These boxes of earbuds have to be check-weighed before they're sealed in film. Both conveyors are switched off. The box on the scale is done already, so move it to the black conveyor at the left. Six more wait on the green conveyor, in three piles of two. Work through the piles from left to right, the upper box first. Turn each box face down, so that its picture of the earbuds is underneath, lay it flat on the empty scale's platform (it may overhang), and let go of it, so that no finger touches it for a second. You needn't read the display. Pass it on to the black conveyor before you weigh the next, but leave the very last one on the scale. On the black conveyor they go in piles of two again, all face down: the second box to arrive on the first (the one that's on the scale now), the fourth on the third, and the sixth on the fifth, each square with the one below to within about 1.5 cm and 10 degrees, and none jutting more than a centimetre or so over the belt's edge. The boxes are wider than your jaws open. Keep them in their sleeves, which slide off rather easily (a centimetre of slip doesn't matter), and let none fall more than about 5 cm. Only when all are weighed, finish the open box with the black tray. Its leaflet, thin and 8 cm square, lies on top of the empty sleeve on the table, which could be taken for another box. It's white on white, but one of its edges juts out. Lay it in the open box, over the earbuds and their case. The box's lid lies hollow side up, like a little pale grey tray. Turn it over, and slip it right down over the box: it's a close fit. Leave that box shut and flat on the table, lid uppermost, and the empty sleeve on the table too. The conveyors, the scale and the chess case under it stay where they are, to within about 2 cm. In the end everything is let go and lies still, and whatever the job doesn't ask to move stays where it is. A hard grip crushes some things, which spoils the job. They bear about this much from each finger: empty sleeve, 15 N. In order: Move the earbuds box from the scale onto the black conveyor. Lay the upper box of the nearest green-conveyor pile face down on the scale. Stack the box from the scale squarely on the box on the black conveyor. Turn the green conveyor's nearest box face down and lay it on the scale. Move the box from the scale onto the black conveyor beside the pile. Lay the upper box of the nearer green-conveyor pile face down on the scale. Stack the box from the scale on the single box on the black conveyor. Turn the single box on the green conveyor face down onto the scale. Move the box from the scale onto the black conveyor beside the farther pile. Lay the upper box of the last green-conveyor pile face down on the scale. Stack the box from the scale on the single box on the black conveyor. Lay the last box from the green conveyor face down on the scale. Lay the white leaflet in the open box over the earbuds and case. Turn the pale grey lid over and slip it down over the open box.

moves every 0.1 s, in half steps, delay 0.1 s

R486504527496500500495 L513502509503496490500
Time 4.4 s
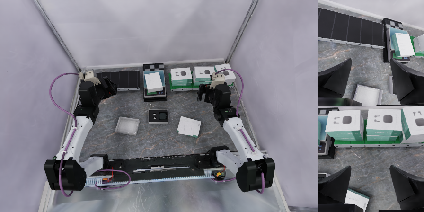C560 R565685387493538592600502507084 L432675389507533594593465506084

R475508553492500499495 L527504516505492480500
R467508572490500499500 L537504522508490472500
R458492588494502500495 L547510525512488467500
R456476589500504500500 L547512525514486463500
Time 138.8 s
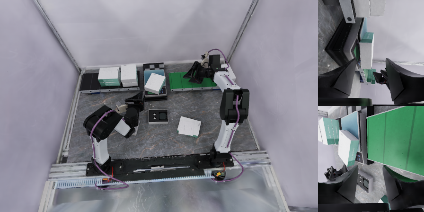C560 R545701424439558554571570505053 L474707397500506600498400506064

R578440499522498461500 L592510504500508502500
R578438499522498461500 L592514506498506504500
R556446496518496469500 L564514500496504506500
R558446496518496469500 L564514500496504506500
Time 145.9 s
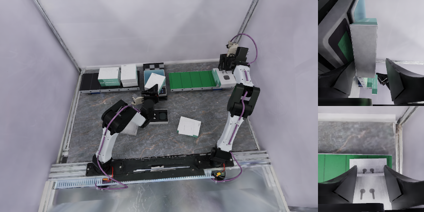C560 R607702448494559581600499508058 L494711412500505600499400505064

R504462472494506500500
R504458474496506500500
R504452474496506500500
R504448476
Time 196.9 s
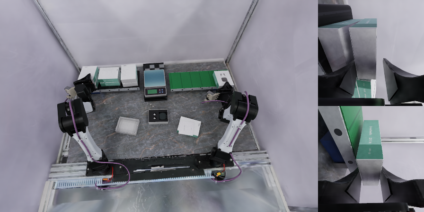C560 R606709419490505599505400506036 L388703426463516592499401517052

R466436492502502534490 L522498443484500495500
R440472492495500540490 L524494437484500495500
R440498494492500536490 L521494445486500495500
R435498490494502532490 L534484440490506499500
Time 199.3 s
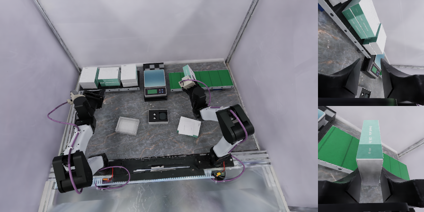C560 R551698414490509599585449513036 L420688388496528596539412527041

R499464512503504610490 L554516443483530517495
R497464512502504624490 L562508442483532519500
R493464512501504636490 L564500442483534521500
R493464510500504656490 L551498455490544562500
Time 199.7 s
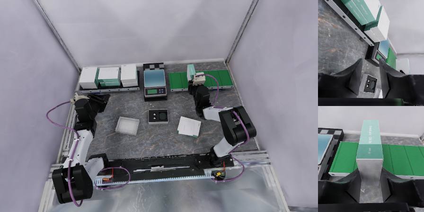C560 R552698414492509599600500508036 L428689380506534594550418527036

R496464508497504668490 L532488472504552598500
R466468506503506636490 L511490487513552619500
R435472506506510601490 L497496492516550625500
R421478507508512565490 L488496495517542613500
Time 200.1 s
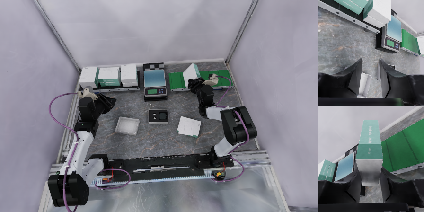C560 R550696415494509599574567499036 L435690376516539591587450506036

R409482508509510547490 L484490499517538607500
R419472515512512539490 L484484501520536601500
R427464521514514537490 L486480501520536601500
R449462521516512529490 L486478501517528577500
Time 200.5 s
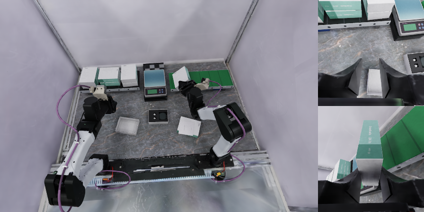C560 R533699414493511599561579495036 L435692375515540590599497484036

R447466519514512529490 L486476501517528579500
R441470518512512531490 L486476501519530583500
R423470519512512533490 L490478501520534595500
R409474516510508535490 L515484491519538573500
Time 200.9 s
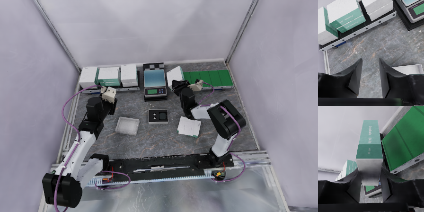C560 R525698414495510599554584494036 L434691375515540590591531471036

R411480514508508533490 L535492480515536549500
R417486513506510532490 L552502471510536527500
R447490515504510524490 L540508476505526512500
R445498513502510526490 L546516473503528508500
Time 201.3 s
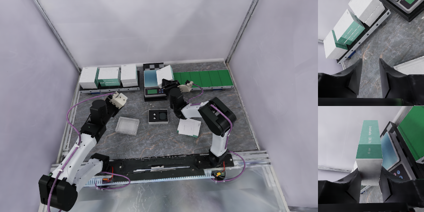C560 R509696414494508600542591495036 L440689373523537590573554459036

R441506512502510528490 L556520471503532508500
R437508514502510528490 L564520468504536506500
R439520508500506534490 L574518465506540506500
R457530507499508540490 L578516465508540506500
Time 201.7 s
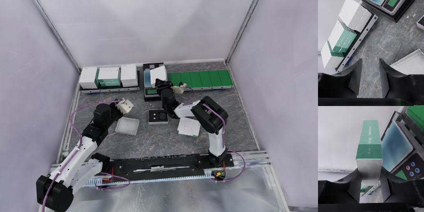C560 R497698414495508600530595494036 L449692368536538585562559448036

R481526511500510536490 L568514470508534504500
R489532513499510540490 L572514468506534504500
R491532511501508544490 L572512468508534504500
R493522512505506542490 L568510470506530504500
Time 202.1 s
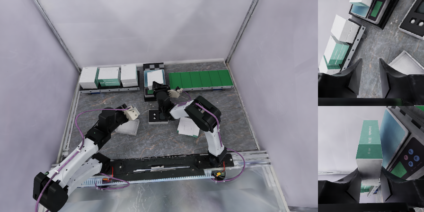C560 R495705415497512599516598488036 L460694363549538578549563439036

R493508510508504535490 L570516468506532506500
R495490510510504525490 L570520468506532506500
R496480508511502517490 L562522472506528506500
R496480506509502513490 L564522470506530506500
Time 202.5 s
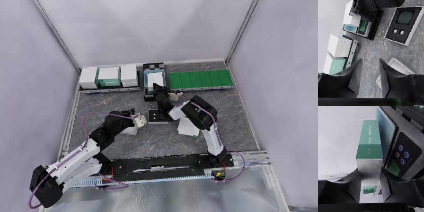C560 R495708415497513599505599487036 L472696358561539569534566433036

R496484506509502511490 L560518472506528504500
R496486506507502508490 L560516472506528504500
R498488506507502508490 L543514479504520502500
R498490506506502504490 L537512482502518502500
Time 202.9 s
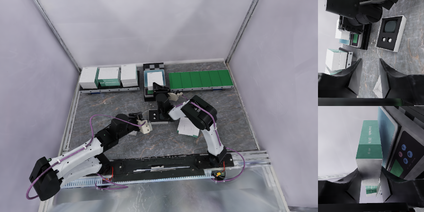C560 R495707415497511599503599489036 L479698354568540562523569431036

R500492504506502504490 L531510484502516500500
R500492502 L533512482502516500500
R500496500 L531510482500516500500
L527510484500514498500
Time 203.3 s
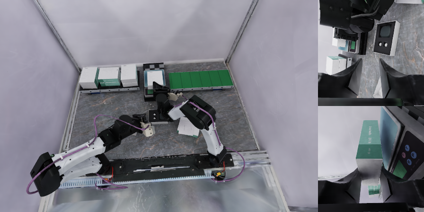C560 R495706416498508600500600492036 L485700352571540558516571431036

L523510485500512498500
R498504500 L523508485500512498500
R500504500 L523510485500512500500
R500504500 L519510485498512500500
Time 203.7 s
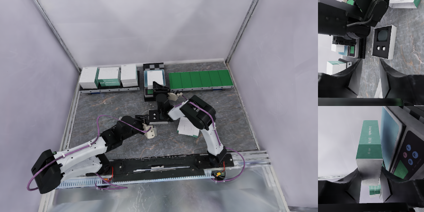C560 R495706416498508600500600492036 L487700351573540555512571431036

R500504500 L515508489498508498500
R498504500 L511504491498506496500
L508502493498506496500
L504504492
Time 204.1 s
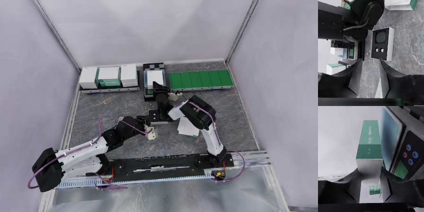C560 R495706416498508600500600492036 L489701350574540553511572431036

L504506492
R500504500 L502506494
R500504500 L502506494
R500504500 L500506496
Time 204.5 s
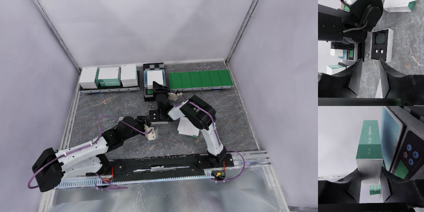C560 R495706416498508600500600492036 L489701349576540551509571431036

R500504500
hold
hold
hold
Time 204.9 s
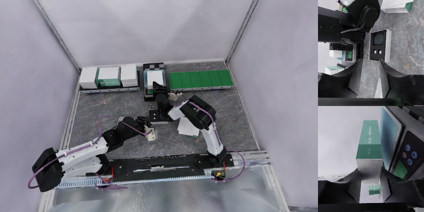C560 R495706416498508600501600492036 L490702349576540551509571430036

hold
R498512500
R498522500500498498490
R496532498
R496532498504498500490
R496512498506498502490
R496506496
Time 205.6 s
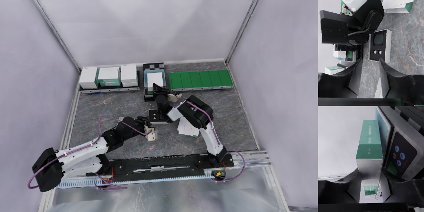C560 R494711416498508600501600492036 L490702349576540551509571430036

R498504496502498500527
R498504496502498500527
R498504496502498500526
R498506496
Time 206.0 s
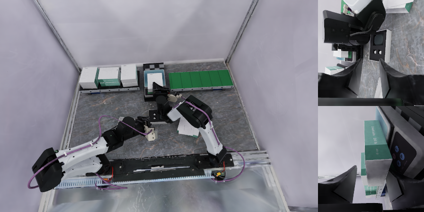C560 R494711416498507600501600493060 L490702349576540551509571430036

R498508496
R498506496
R500506496
R500506496
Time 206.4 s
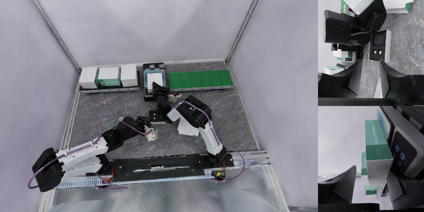C560 R494711416498506600501600494062 L490702349576540551509571430036

R500506496
R502508498
R502508498
R504504474
R507502452
R508502432
R511486429
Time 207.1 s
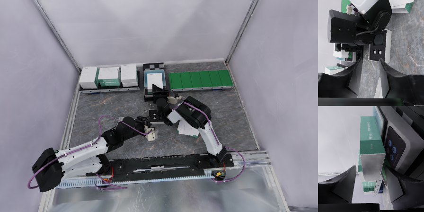C560 R493713412495507600502600493062 L490701349576540551509571430036

R525468449505494490500
R542450471509486479500
R555432489514478471500
R554418497518470467500
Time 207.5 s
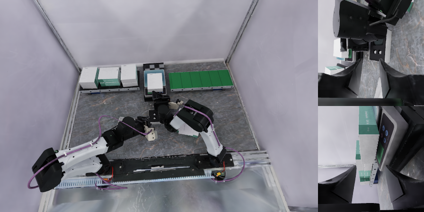C560 R495713401489508599510599493061 L490701349576540551509571430036

R550420499520466465500
R542430495520462461500
R539444488519460457500
R539450484519458457500
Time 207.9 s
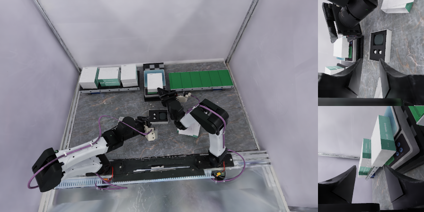C560 R503703401476502597524597504061 L489701349576540551509571430036

R543462483517458455500
R545472481515456453500
R547486479511456451500 L502500502
R550494475509456450500 L502498502
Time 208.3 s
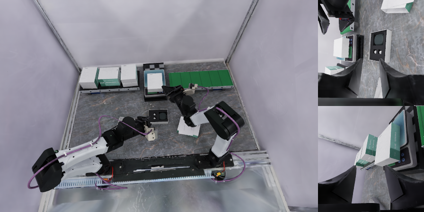C560 R511694400459498591540590519061 L489701349576540551509571430036

R544502473507460454500 L530498494502508500500
R538510472505462460500 L561500486506516498500
R534518472502466464500 L587500481508522499500
R526520476500474472500 L581490483510522497500
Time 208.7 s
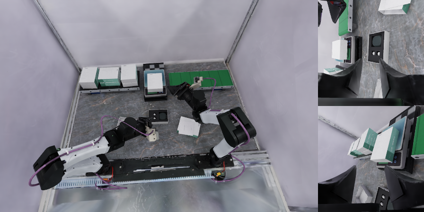C560 R519691398443503582552578534061 L494705347578543546504570429036

R529514478502476474500 L583478487515522491500
R531504480504476474500 L591466490519524487500
R541500483506476472500 L607470483521530485500
R535494488505480478500 L591470486519526487500
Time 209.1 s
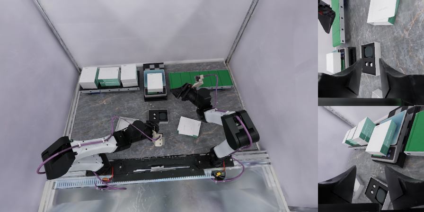C560 R523694396435509576557571541061 L504710343582543539496571430036

R533488488507478478500 L591470482519526485500
R533482490507476476500 L597468480521528483500
R541478491510476475500 L612474473521534483500
R533478492509482481500 L594474478519530487500
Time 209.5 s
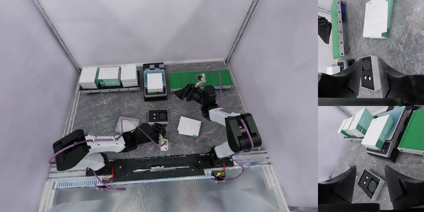C560 R528694394429514569560564548061 L514713339586541531489574433036

R533482486509478479500 L592476478519530485500
R533490482507476476500 L598474476519532483500
R543486485508474474500 L608486471519536485500
R550484477512470471500 L600506472519536487500
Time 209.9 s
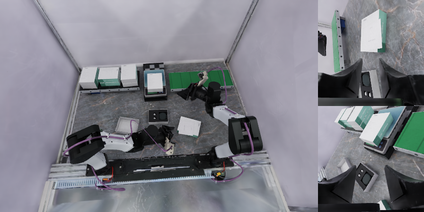C560 R532694393425518563561556556061 L523715337589538524484576437036

R550488467512464467500 L588514473519534485500
R545496457510460463500 L569518482517528485500
R539502450510458461500 L555518485513522485500
R534508444509458458500 L547512489513518485500
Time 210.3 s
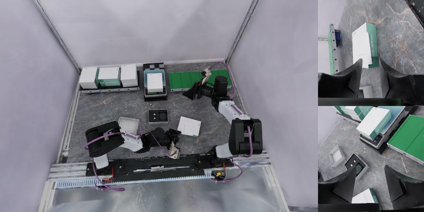C560 R539692392420526554560541568061 L531725334591538515477578442036

R532516438507458460500 L541510493513516483500
R530522434507458460500 L534500494511514485500
R530526432505458460500 L530488494509512487500
R528530430503458460500 L526476496509510489500
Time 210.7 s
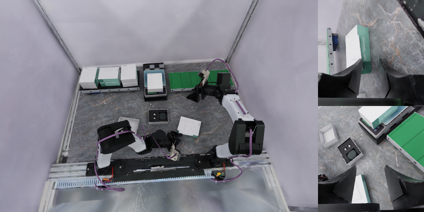C560 R543693386418541540551520584061 L533731333593536512476580444036

R529530428500458462500 L524474496509508489500
R530528432500464462500 L522478495506508492500
R530526436500468466500 L520482495506508492500
R526522443498474470500 L518486495506506494500
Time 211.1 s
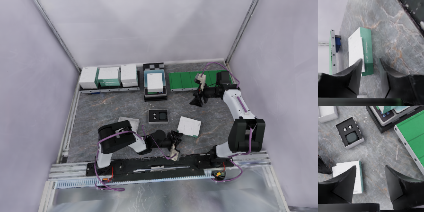C560 R546697379420554528537507593061 L534729333594533511478581446036

R521512457497482478500 L516490497504504496500
R518506463495486482500 L510496497
R516504467495486484500 L504500498
R514502465495486484500
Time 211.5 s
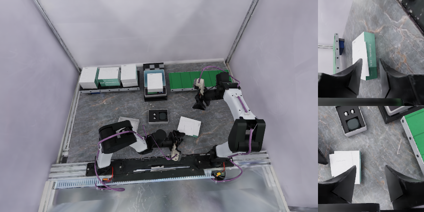C560 R549699376424561523529501596061 L536727333595530510479583448036

R512504465497486484500 L498506500
R512506463495486484500 L498506500
R510502467495490488500 L498506500
R508496470493494492500 L498504500
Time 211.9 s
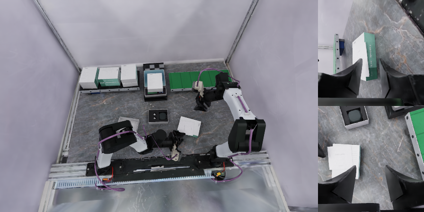C560 R550701374428566519522496597061 L536727333595531510479583448036

R504494474492496496500
R502490476492498498500
R501490478492500499500
R501488478490500499500
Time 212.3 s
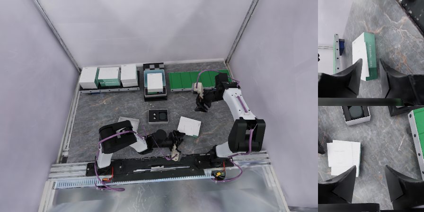C560 R550701373429568518521496598061 L536727333595531510479583448036

R501488482492502499500
R501490486494502500500
R501496488
R501498492
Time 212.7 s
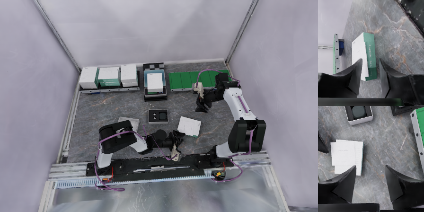C560 R551700371429568516521498598061 L536727333595531510478583448036

hold
hold
hold
hold
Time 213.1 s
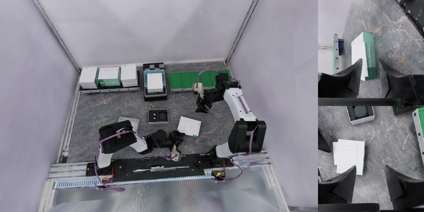C560 R551700370429569516521499598061 L536727333594531510478583448036

L497502510
L497504520500496500500
L497504518
L497504522500494500500
L494502526500492498500
L494500530500492498500
L494500534500490498500
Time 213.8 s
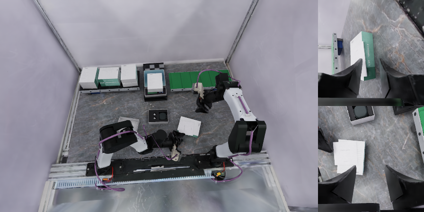C560 R551700370429569516521500598061 L536729333594532510477582448036

L494498534502490496500
L496498534502490496500
L498496530502492496500
L498492524502494496500
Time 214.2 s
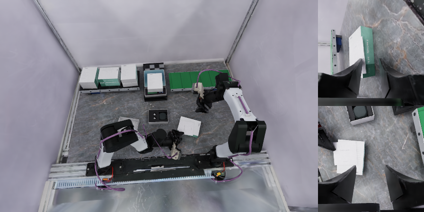C560 R551700370429569516521499598061 L535730336594533513478582447036

L499490522500496496500
L499492518
L499492516
L499492514
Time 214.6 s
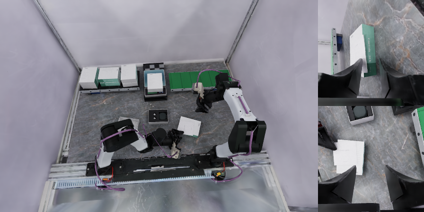C560 R551700370429568516521499598061 L535730337593533514479582447036

L501494510
L502494506
L502494500
L502496498
